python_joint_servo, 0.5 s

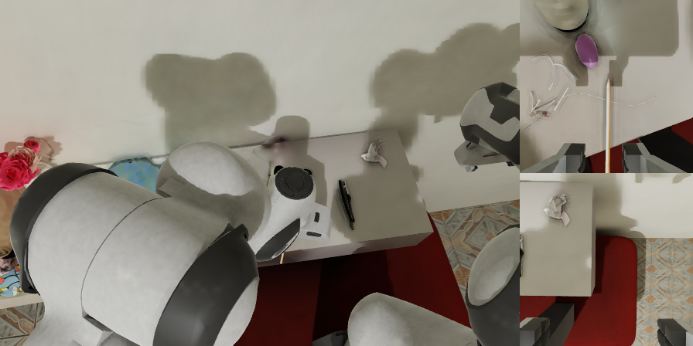R joints -37 -13 -4 -146 -1 132 6, 331 -489 254, -1 0 -100, 1 -100 0, 78. L joints -20 11 -18 -155 14 166 14, 300 -57 69, 0 0 -100, -35 -94 0, 27. Camera 27 43 947, 45 -6 -89, -14 -99 0
right.servo_j([-0.638, -0.233, -0.066, -2.545, -0.024, 2.306, 0.098])
right.gripper.move(0.078)
left.servo_j([-0.357, 0.198, -0.318, -2.705, 0.241, 2.892, 0.240])
left.gripper.move(0.027)

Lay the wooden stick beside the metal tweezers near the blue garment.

left.servo_j([-0.480, 0.349, -0.173, -2.657, 0.374, 2.989, 0.124])
left.gripper.move(0.029)
